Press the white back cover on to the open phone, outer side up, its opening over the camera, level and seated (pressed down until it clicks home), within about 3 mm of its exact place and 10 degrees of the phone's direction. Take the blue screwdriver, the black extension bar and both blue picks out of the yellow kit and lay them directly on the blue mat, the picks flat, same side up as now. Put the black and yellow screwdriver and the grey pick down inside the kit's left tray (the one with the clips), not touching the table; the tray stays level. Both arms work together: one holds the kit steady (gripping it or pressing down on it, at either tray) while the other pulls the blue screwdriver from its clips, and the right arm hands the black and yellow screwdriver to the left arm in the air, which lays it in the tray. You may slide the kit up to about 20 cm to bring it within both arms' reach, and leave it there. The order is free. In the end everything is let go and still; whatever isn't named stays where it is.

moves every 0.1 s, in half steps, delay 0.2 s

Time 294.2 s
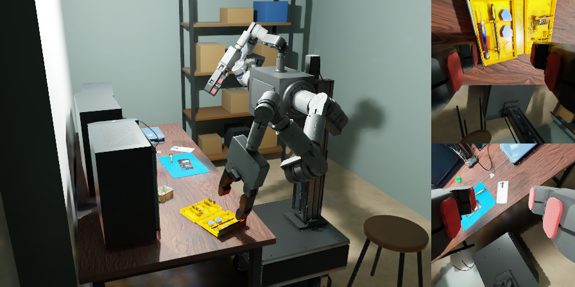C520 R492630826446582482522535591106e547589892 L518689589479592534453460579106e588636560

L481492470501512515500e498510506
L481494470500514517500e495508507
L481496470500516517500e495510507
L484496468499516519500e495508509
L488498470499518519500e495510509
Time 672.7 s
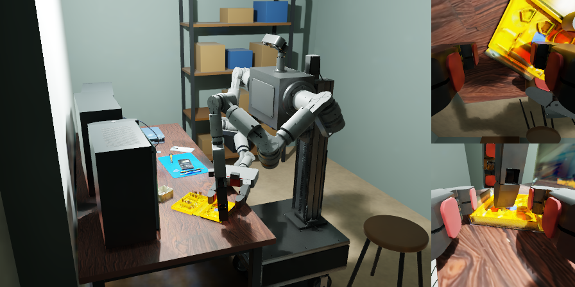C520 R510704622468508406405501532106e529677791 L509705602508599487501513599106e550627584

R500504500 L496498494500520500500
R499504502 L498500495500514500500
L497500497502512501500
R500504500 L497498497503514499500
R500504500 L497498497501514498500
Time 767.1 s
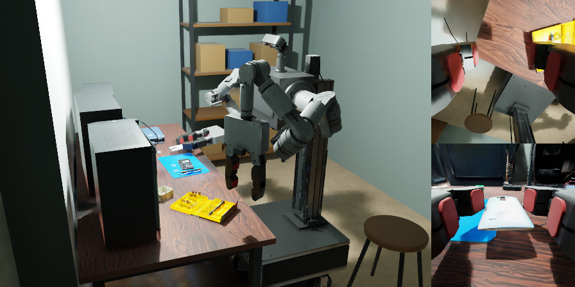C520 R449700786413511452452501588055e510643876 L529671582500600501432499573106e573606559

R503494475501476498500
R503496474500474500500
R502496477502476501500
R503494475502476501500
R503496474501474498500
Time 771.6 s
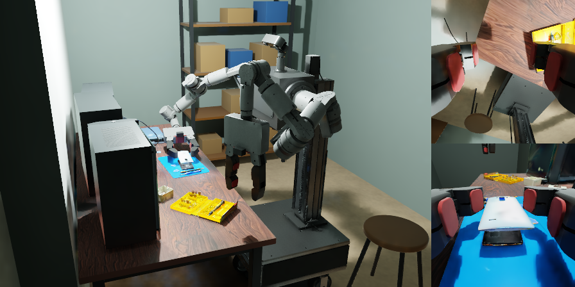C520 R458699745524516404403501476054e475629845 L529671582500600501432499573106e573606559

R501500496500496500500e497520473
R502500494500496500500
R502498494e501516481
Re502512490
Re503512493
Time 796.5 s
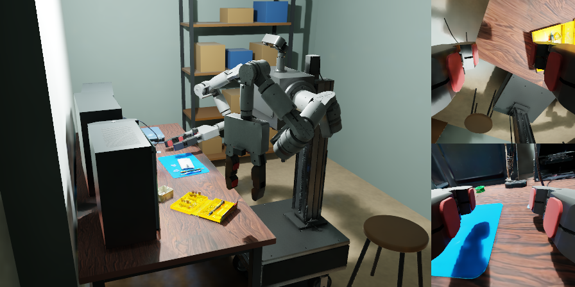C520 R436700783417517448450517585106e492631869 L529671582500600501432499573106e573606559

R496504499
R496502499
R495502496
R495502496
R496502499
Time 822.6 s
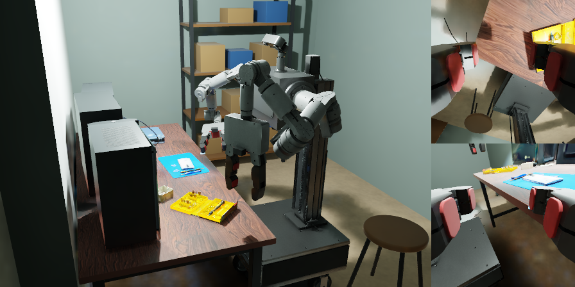C520 R497706787493517402402516510106e487627868 L529671582500600501432499573106e573606559

R502484501
R500472500
R498464499
R497468501
R499472502
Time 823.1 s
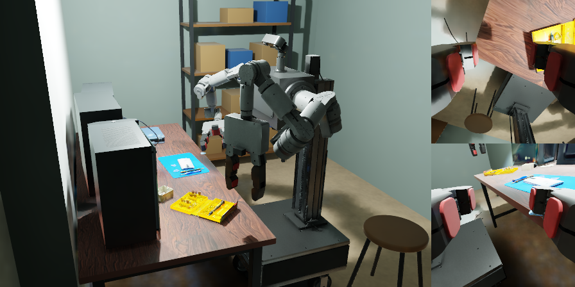C520 R498703788493518402402518510106e487624868 L529671582500600501432499573106e573606559

R500484500
R500496500
hold
hold
R501498498500498506500e500502500
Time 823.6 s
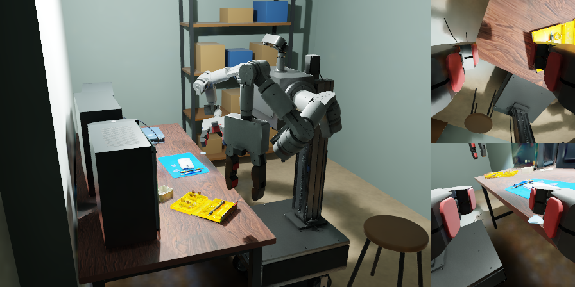C520 R497697788493518402402518510106e486618869 L529671582500600501432499573106e573606559

R501500498499494515500e501504498
R498504499499490525500e501506498
R499506497499486536500e499508497
R499508497498484546500e498510495
R496512499497482554500e500514496
R494514498499480559500e498512493
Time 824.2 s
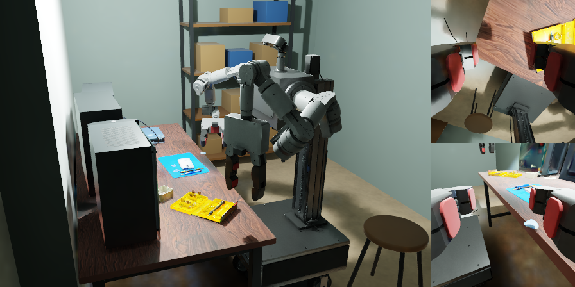C520 R497698788497517401400496502106e486619869 L529671582500600501432499573106e573606559

R494516500498478563500e496510492
R491518501496476567500e498516493
R490520503496478569500e499516491
R489522502496478567500e499516491
R488522504495478564500e499514491
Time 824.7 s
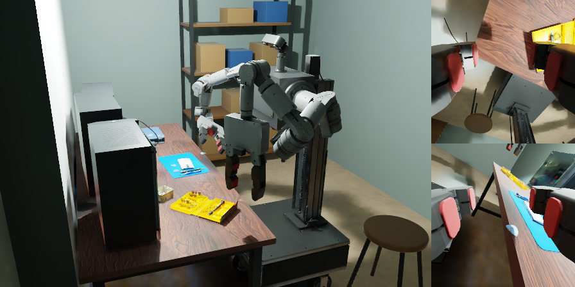C520 R495703788508516402420442484106e486623867 L529671582500600501432499573106e573606559

R488522504495480560500e500516494
R488520504495484554500e500512494
R488518504497486548500e498510493
R488514504498488540500e498506495
R490510503498490529500e501508496
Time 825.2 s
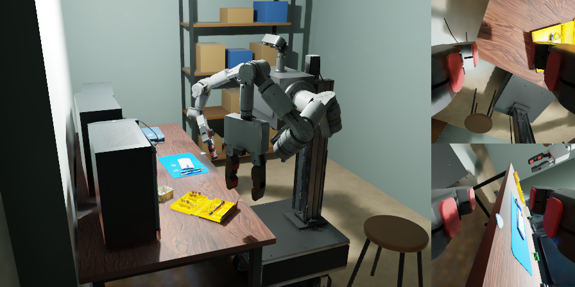C520 R492708789515519403466409477106e486627865 L529671582500600501432499573106e573606559

R495506502498494516500e503508499
R498502499500498506500e501504498
hold
hold
hold
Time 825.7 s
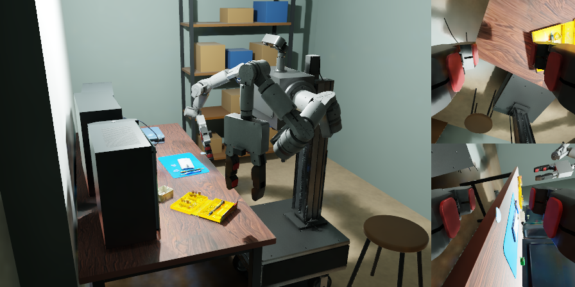C520 R490710789518521404485404476106e486628865 L529671582500600501432499573106e573606559

hold
R498504499499500502479
R496506499499500502479
R497506497500500500512
R497504497
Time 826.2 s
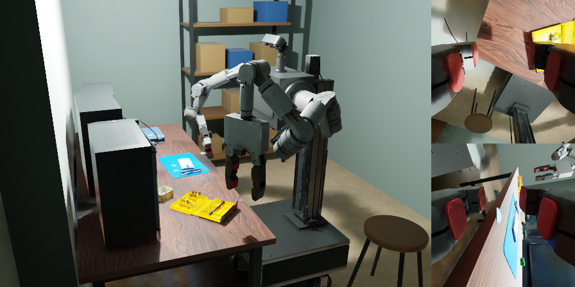C520 R490711789518521404485404476081e486628864 L529671582500600501432499573106e573606559

R499504497
R499504497500500500488
R496504499500500500488
R496504499
R499502497
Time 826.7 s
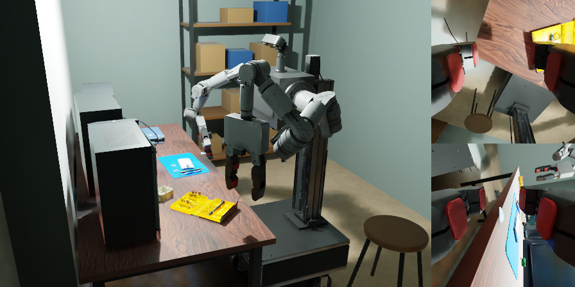C520 R490712789518521404485404476071e486630864 L529671582500600501432499573106e573606559

R499502497500500500517
R496504499
R498502499500500500505
R499500497500500500495
R496502499500500500476
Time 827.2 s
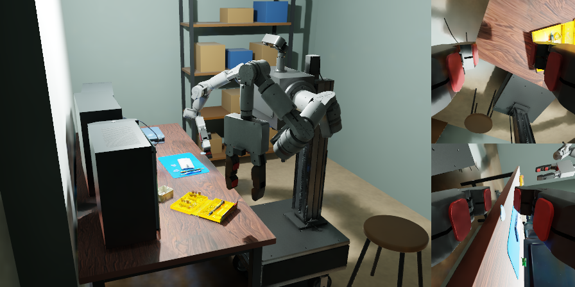C520 R489713788518521404485404476062e486631863 L529671582500600501432499573106e573606559

R496502499
R496502499500500500517
R496500499500500500485
R497500497498500499488
R498500499498500499514
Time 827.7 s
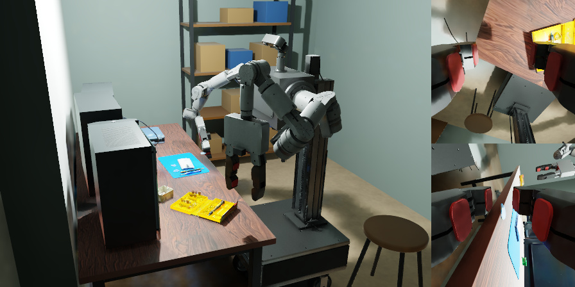C520 R488713788518521404485404476049e486631863 L529671582500600501432499573106e573606559

R500500500500500500506
hold
R500500500500500500506
R502500501500500500517
hold
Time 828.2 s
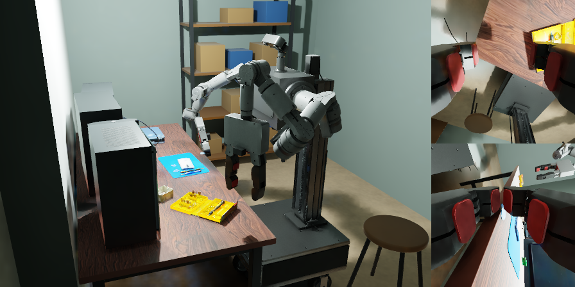C520 R488714788518521404485404477028e486633862 L529671582500600501432499573106e573606559

hold
R498500499500500500507
R500500500500500500516
hold
hold
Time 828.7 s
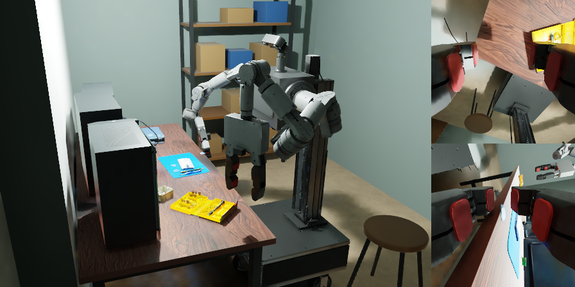C520 R488713788518521404485404477038e486633862 L529671582500600501432499573106e573606559

R498500499500500500510
R498500499500500500516
hold
hold
R500500500500500500515
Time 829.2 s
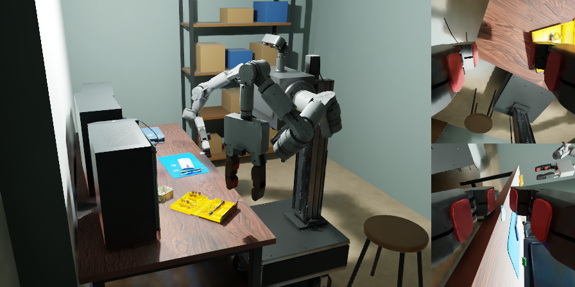C520 R488713788518521404485404477027e486633862 L529671582500600501432499573106e573606559

R500500500500500500508
hold
R500500500500500500507
R500500500500500500522
hold
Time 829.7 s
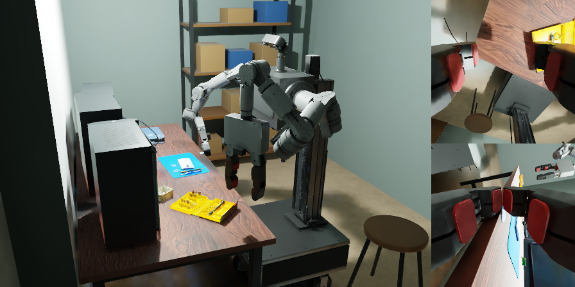C520 R488713788518521404485404477025e486633862 L529671582500600501432499573106e573606559

hold
R500500500500500500512
R500500500500500500511
hold
hold
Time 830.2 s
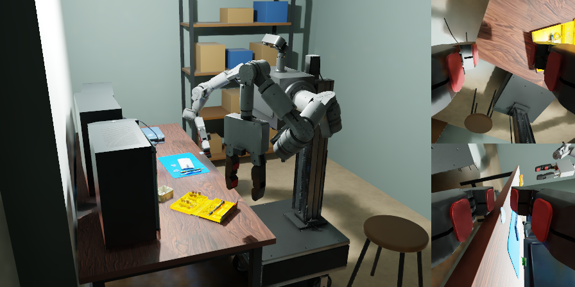C520 R488713788518521404485404477037e486633862 L529671582500600501432499573106e573606559

R501500498500500500516
R500500500
hold
R497496497500500500508
R495494496500500500519
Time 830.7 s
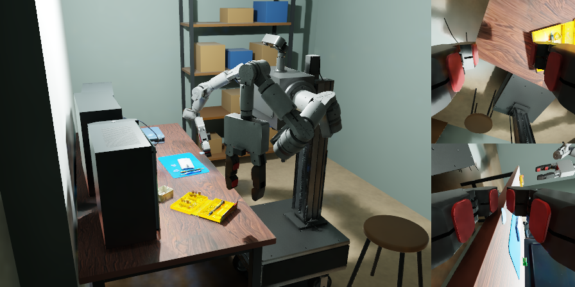C520 R488714788518521404485404476021e486632862 L529671582500600501432499573106e573606559

hold
hold
R500500500499500502514
hold
hold
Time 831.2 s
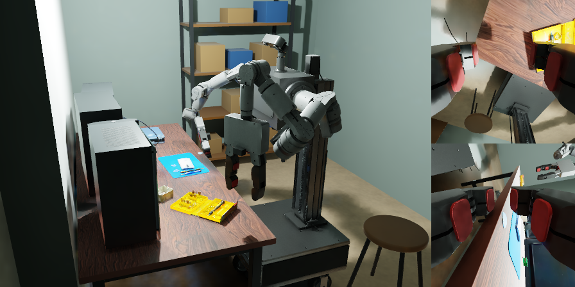C520 R488714788518521404485404476039e486632862 L529671582500600501432499573106e573606559

R500500500500500500512
R500498500500500500510
hold
R500500500500500500507
R500500500500500500512
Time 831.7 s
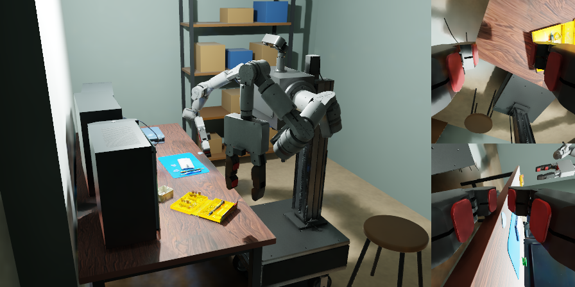C520 R488713788518521404485404476021e486632862 L529671582500600501432499573106e573606559

hold
hold
R500500500500500500514
R500500500500500500509
hold
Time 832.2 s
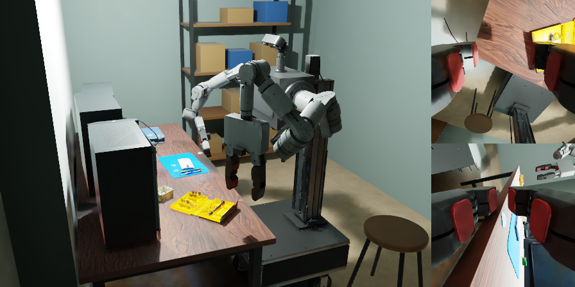C520 R488713788518521404485404476035e486632863 L529671582500600501432499573106e573606559

R500500500500500500506
R500502500500500500512
hold
hold
R500500500500500500509
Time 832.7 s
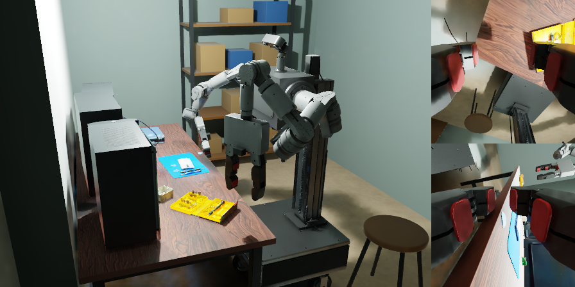C520 R488713788518521404485404476031e486632863 L529671582500600501432499573106e573606559

R500500500500500500519
hold
hold
R500500500500500500516
R500500500500500500505
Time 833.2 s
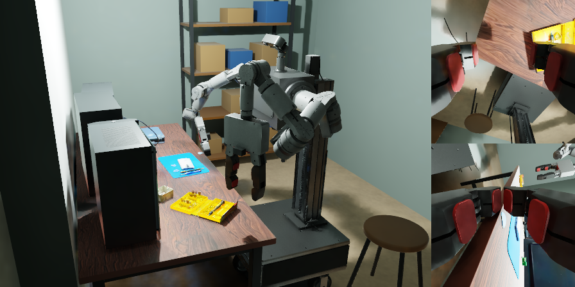C520 R488713788518521404485404476025e486632863 L529671582500600501432499573106e573606559

hold
R500500500500500500507
R500500500500500500517
hold
hold
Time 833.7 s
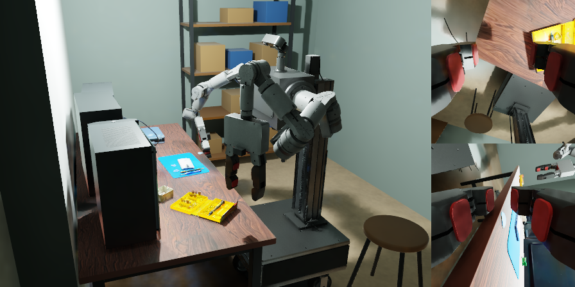C520 R488713788518521404485404476037e486632863 L529671582500600501432499573106e573606559

R500500500500500500515
R500500500500500500505
hold
R500500500500500500508
R500500500500500500515
